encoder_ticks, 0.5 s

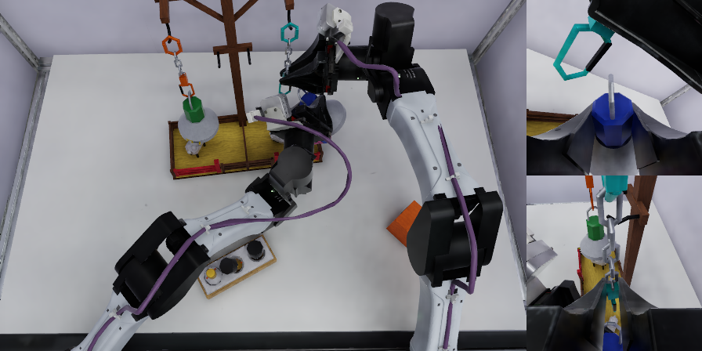R joints 8 130 119 -11 -76 -22, 516 -67 266, 8 99 -9, 100 -8 2, 14. L joints -49 141 100 50 -44 -32, 515 -119 179, 99 -8 11, -13 -79 60, 36. Camera 68 -35 899, 37 2 -93, 0 -100 -2
2136,3525,3401,1925,1183,1795,14,1489,3655,3187,2612,1550,1689,36

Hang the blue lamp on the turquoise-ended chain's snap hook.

2136,3518,3385,1915,1192,1799,0,1495,3639,3187,2594,1559,1687,0
